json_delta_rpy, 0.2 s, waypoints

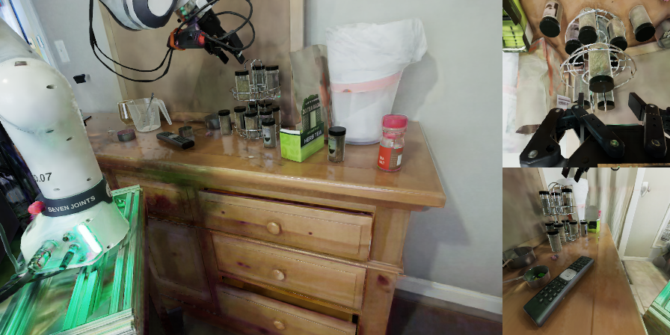R 449 261 270, 58 32 -75, -47 88 1, 66. Camera 209 -593 341, 26 86 -45, 94 -33 -9

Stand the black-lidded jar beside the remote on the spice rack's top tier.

{"arm": {"position": {"x": -9.4, "y": -6.8, "z": -1.6}, "rotation": {"roll": -0.7, "pitch": 0.8, "yaw": 0.0}}}
